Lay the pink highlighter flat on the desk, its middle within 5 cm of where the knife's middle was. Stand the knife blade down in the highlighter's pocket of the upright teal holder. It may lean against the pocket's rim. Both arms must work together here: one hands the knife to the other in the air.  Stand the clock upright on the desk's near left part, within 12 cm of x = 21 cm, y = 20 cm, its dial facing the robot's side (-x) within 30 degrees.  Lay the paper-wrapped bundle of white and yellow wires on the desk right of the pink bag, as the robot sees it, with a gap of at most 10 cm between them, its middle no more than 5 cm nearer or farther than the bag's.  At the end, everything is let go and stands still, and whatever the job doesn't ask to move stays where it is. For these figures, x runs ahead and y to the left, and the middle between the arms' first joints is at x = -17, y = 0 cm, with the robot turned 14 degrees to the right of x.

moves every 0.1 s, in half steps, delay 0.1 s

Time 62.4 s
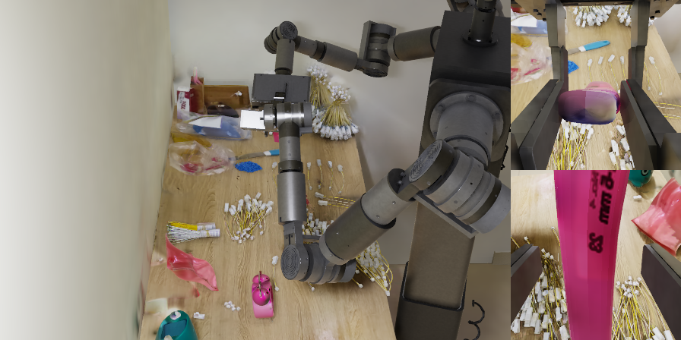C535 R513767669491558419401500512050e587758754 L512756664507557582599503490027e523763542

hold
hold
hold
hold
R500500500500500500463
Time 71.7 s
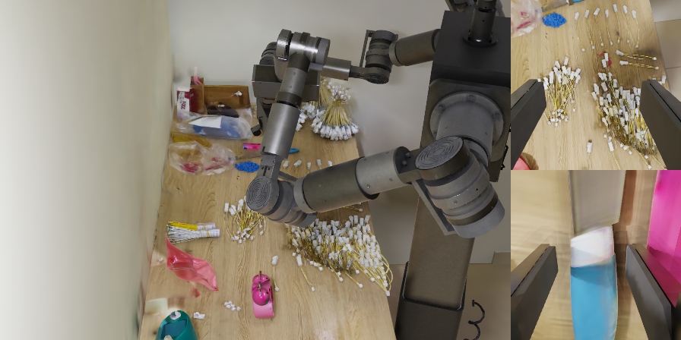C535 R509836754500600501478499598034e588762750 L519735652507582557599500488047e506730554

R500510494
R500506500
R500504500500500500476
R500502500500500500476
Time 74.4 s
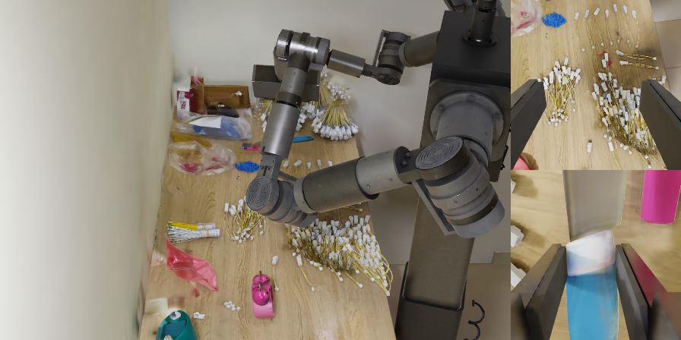C535 R520826753499600498483502599023e598765755 L519735652507582557599500488047e506730554

R490490465492516502490e496502493
R489486460488520503490e495502491
R487484454488522503490e495502491
R485482448486524502490e493502490
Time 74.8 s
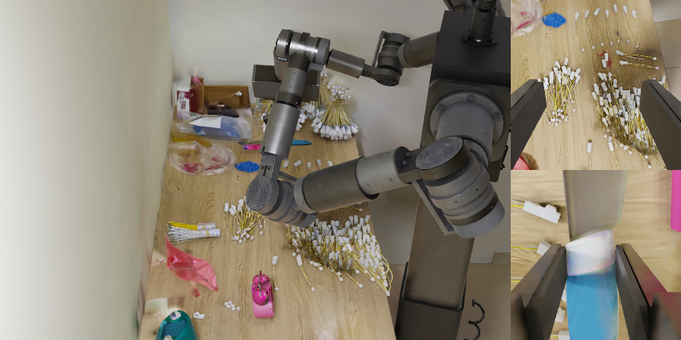C535 R517823746496600492498508600023e597765754 L519735652507582557599500488047e506730554

R485478446484526502490e493502490
R486474442484528501490e495504489
R487472439483528499490e492504488
R486470435481530499490e494504487
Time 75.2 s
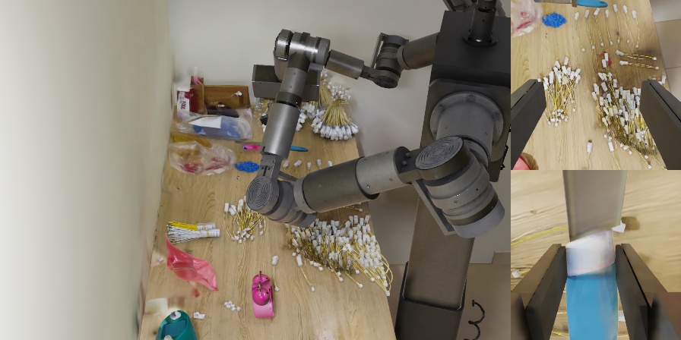C535 R514818734492598481520520596023e595766752 L519735652507582557599500488047e506730554

R487466433479532498490e496504487
R489464432478532496490e494504485
R491460432477532494490e494504485
R493458431477532492490e494504485
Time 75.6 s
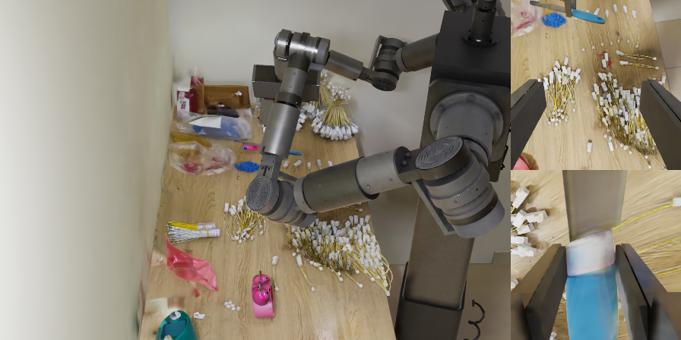C535 R511810719488594468544534583023e594766749 L519735652507582557599500488047e506730554

R495456431477532492490e494504485
R497454432474532491490e496506485
R500454434473530487490e493504483
R502452435475530484490e491502484
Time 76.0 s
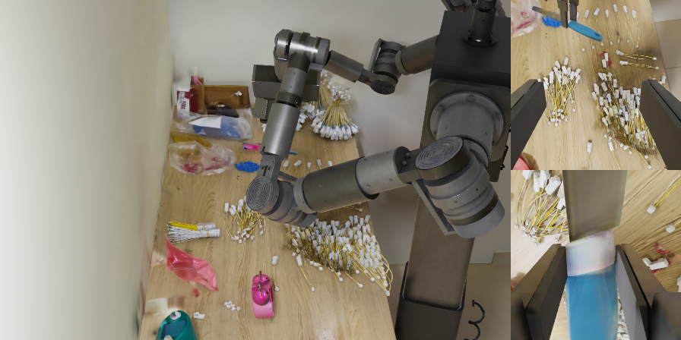C535 R510800704485587454567543561023e593767746 L519735652507582557599500488047e506730554

R505448436477528484490e491502484
R506448440476526482490e493502483
R506448442476526482490e493504483
R509448445476524482490e496504485
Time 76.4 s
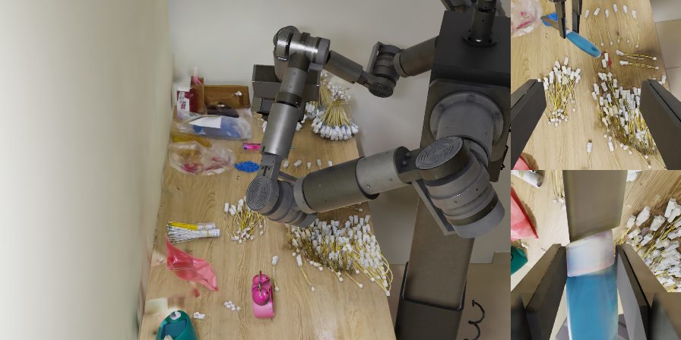C535 R511788689484578440586541531023e591768742 L519735652507582557599500488047e506730554

R512450449476522480490e496504485
R514452452477520479490e494502485
R514452454479518479490e494502485
R515454458481516478490e494502485
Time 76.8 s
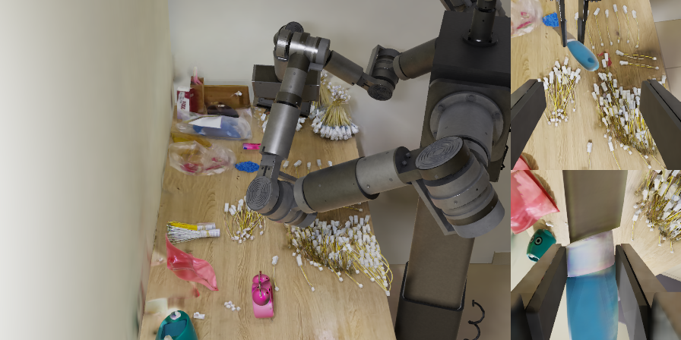C535 R514778680485570431594531512023e590768740 L519735652507582557599500488047e506730554

R514456463482514480490e496502487
R514458467482514482490e497502488
R515462471484512482490e497502490
R516466475487508483490e497502490
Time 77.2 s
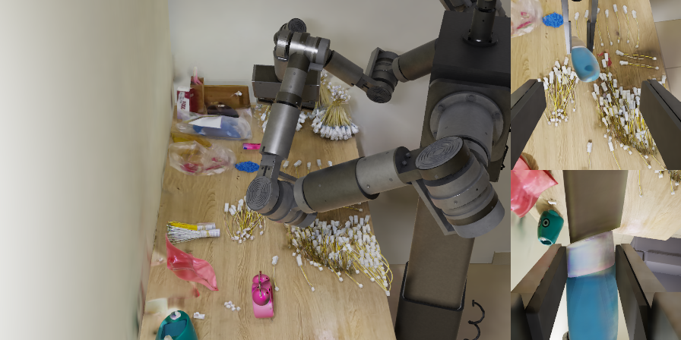C535 R517769672487562423599516497023e589769737 L519735652507582557599500488047e506730554

R514470477489508484490e497502490
R511474480490508486490e498502492
R510478485491504490490e498502492
R509482487493504491490e498500494
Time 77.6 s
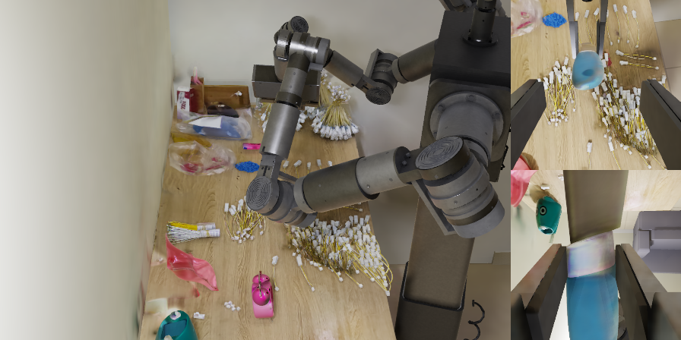C535 R520762668490556418599503489023e588769735 L519735652507582557599500488047e506730554

R506486490496504493490e499500496
R503494495e499500498
Re499500498
hold
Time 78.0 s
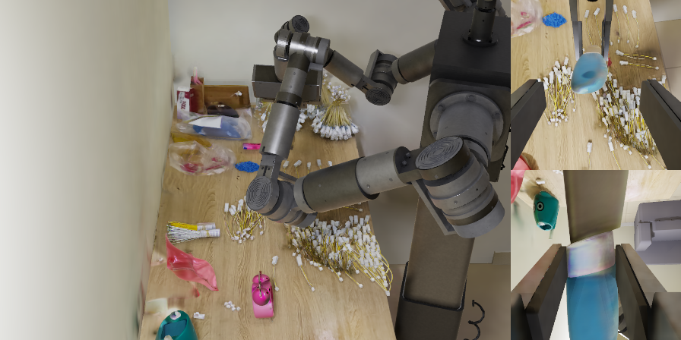C535 R520760666490555417599499488023e588769735 L519735652507582557599500488047e506730554

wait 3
R501474489
R504446478
R498432465
R494428456
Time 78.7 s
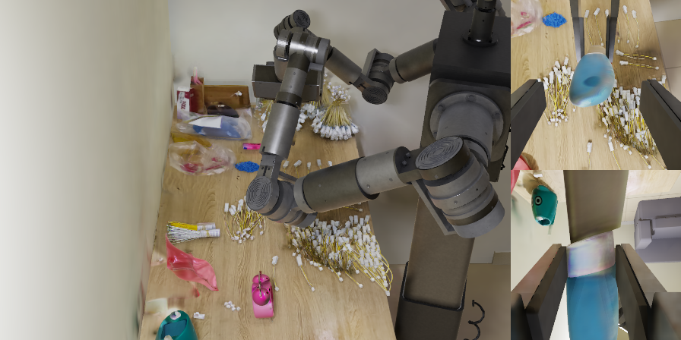C535 R521752662490555417599498487023e584766733 L519735652507582557599500488047e506730554

R496448466
R498468480
R497484490
R498490494
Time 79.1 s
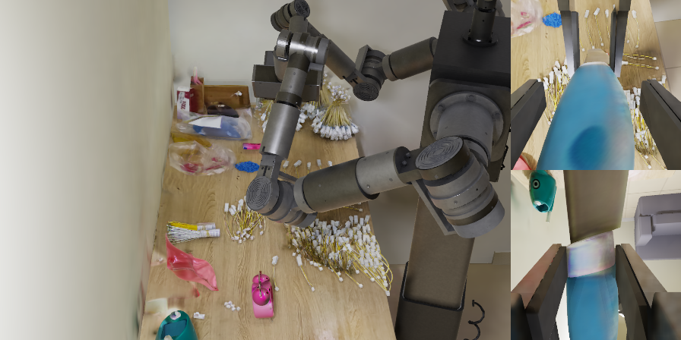C535 R520744657490555417599499488023e578762730 L519735652507582557599500488047e506730554

R499496498
hold
hold
hold
L500500500500500500467
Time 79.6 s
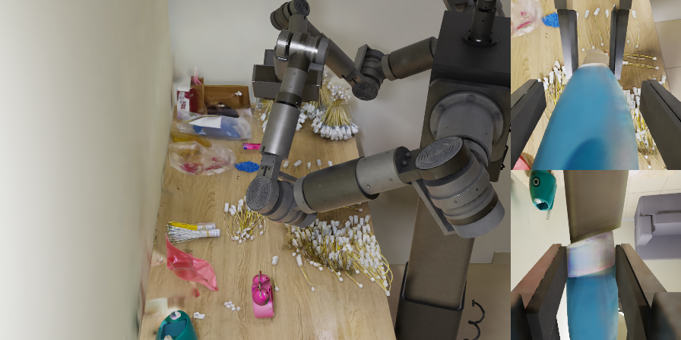C535 R520743657490555417599499488023e577762729 L519735652507582557599500488047e506730554

L500500500500500500467
L500500500500500500486
L500500500500500500487
L500500500500500500487
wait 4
R500500500500500500522
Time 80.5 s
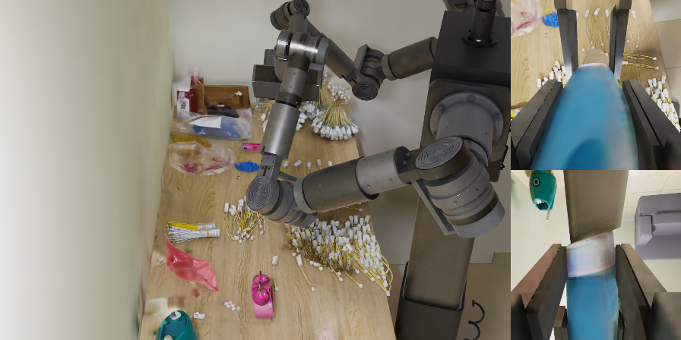C535 R520743657490555417599499488023e577762729 L519735652507582557599500488029e506730554

R500500500500500500522
R500500500500500500508
hold
hold
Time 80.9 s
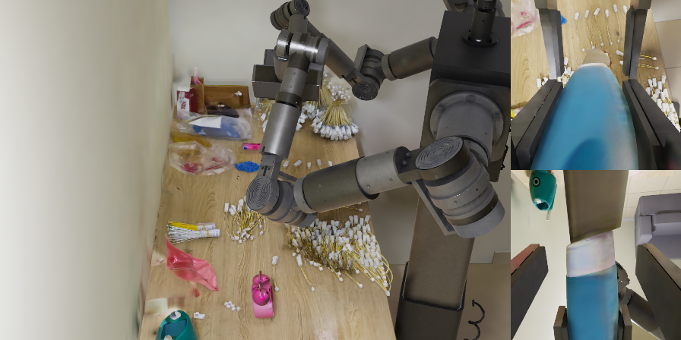C535 R520743657490555417599499488044e577762730 L519735652507582557599500488029e506730554

hold
R502490514
R504482528
R505468553
R505456569
R500470544
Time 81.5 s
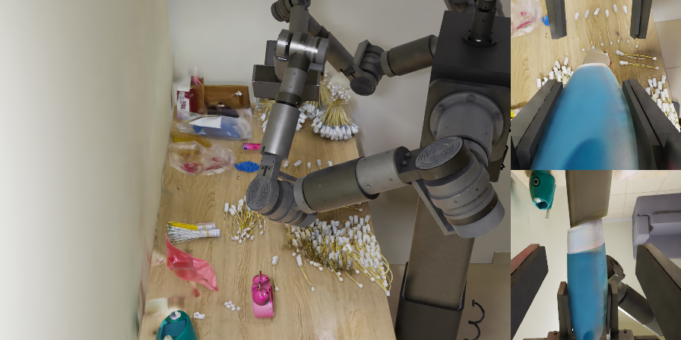C535 R522738664491555417599499489044e576759733 L519735652507582557599500488029e506730554

R498492513
hold
hold
L487506489499494498490e497506488
L453524457494480493490e491512461
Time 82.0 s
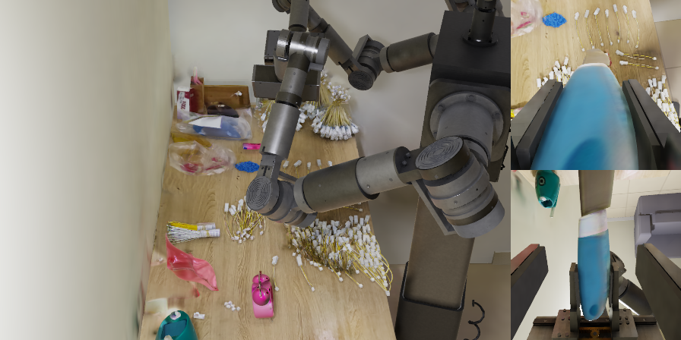C535 R521735668490555417599500488044e575757736 L519735652507582557599500489029e506731553

L408550412486460487490e483520424
L373568368481442483490e479526390
L355578325478428481490e481526362
L354578288476420482490e490520341
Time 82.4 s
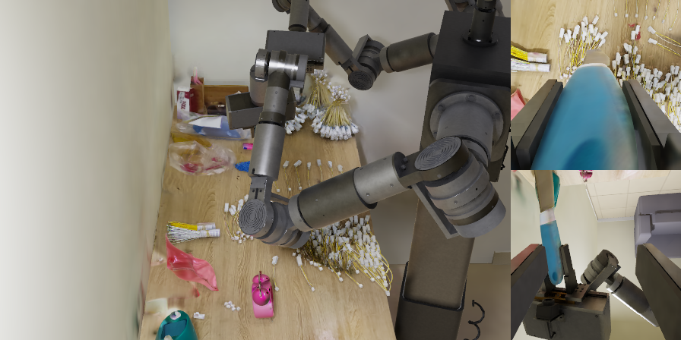C535 R521735668490555417599500488044e575757736 L498746630497588548596489524029e503734536

L365572260474416482490e500512332
L384560246475412486490e513500332
L409542247474416491490e523490340
L435526265477424494490e528480357
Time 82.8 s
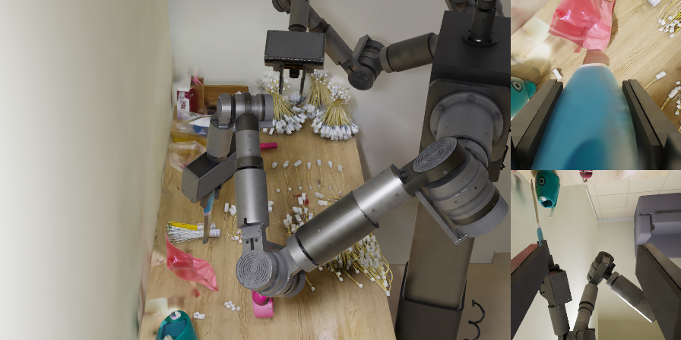C535 R521735668490555417599500488044e575757736 L472760580485596525560489579029e504736503

L457510298481436499490e531476381
L475502345484454501490e527478411
L488498408492472500490e518486447
L496500464498490501490e509494479
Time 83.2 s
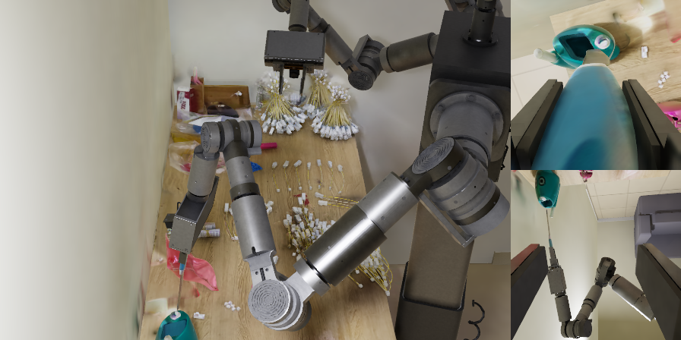C535 R521735668490555417599500488044e575757736 L464762543480598505522499598029e509732481

L500500492
hold
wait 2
L499512498
L499524498
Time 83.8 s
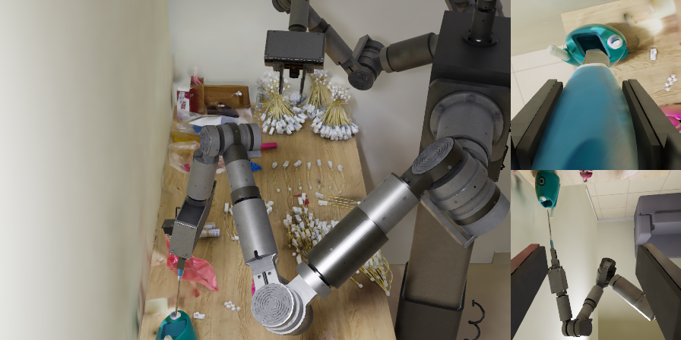C535 R521735668490555417599500488044e575757736 L463762540479598505519499598029e510732479

L503530497
L503522497
L501522498
L498526501
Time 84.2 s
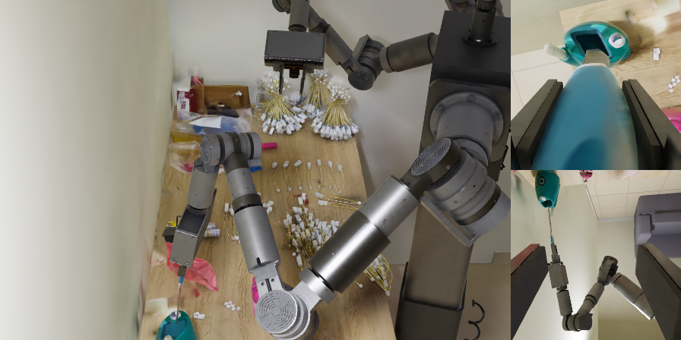C535 R521735668490555417599500488044e575757736 L463768540479598505519499598029e512734477

L500530500
L500522500
L499522498
L498526499
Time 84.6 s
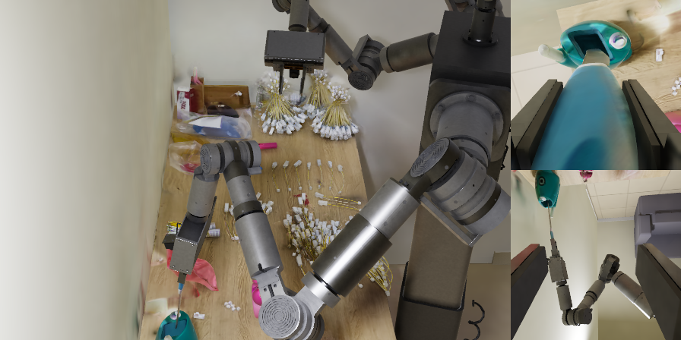C535 R521735668490555417599500488044e575757736 L463772540479598505519499598029e513737477

L499528498
L500522500
L500522500
L500526500
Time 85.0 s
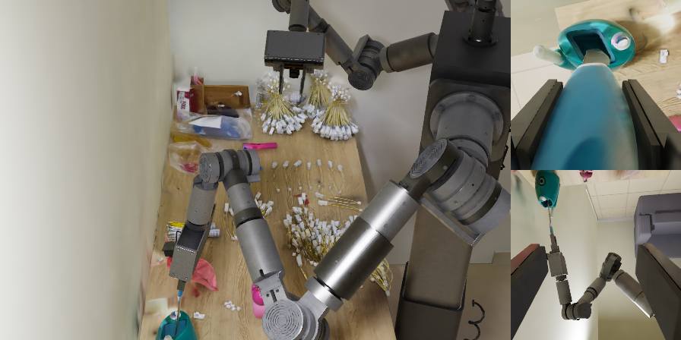C535 R521735668490555417599500488044e575757736 L463777540479598505519499598029e515739476

L500530500
L500522500
L499522498
L498526501
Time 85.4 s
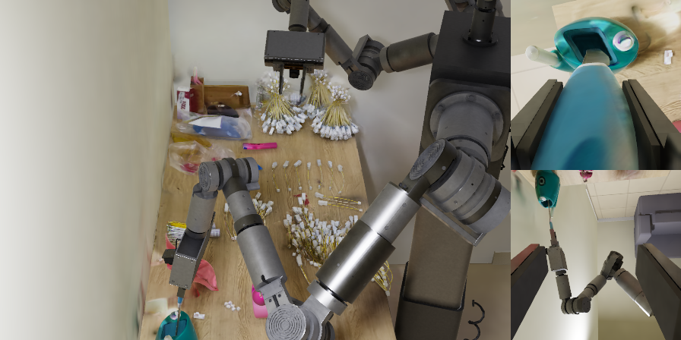C535 R521735668490555417599500488044e575757736 L462782540479598505519499598029e517741476

L500530500
L500522500
L502516499e501496496
L500512500e501496496
